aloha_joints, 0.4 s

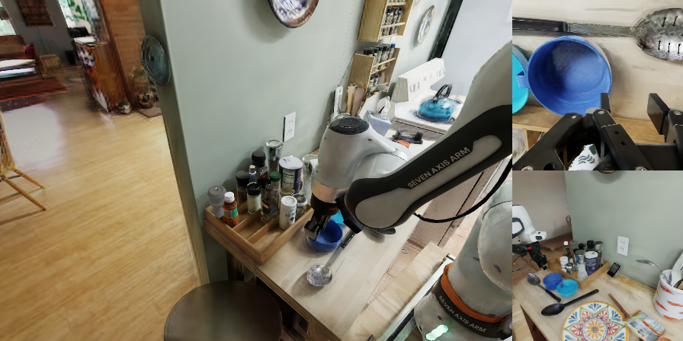R joints 12 -25 14 -170 -1 152 10, 317 119 107, 11 -7 -99, -24 97 -10, 42. Camera 29 536 644, 67 -48 -57, -59 -81 0
[0.204, -0.444, 0.240, -2.972, -0.017, 2.646, 0.175, 0.48]

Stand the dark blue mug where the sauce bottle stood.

[0.171, -0.460, 0.261, -2.989, -0.062, 2.652, 0.209, 0.47]
